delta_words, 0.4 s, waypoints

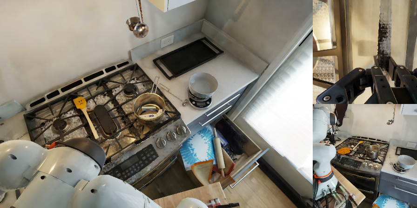R -621 844 130, 0 100 -7, -83 -3 -56, 18. Camera 903, 0 84 54, 100 0 0

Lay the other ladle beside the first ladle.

R left 12 down 28 away 17 tipaway 2 tipright 1 close 18
